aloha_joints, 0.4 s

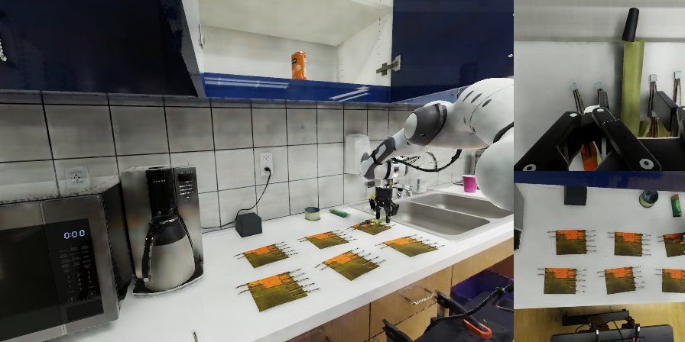R joints -41 63 7 -62 -7 125 -125, 613 -462 19, 0 0 -100, -100 1 0, 48. Camera -46 487 424, 91 -39 -13, -40 -91 -5
[-0.719, 1.096, 0.115, -1.090, -0.130, 2.178, -2.188, 0.55]

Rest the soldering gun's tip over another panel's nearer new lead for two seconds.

[-0.719, 1.096, 0.115, -1.091, -0.130, 2.181, -2.188, 0.09]
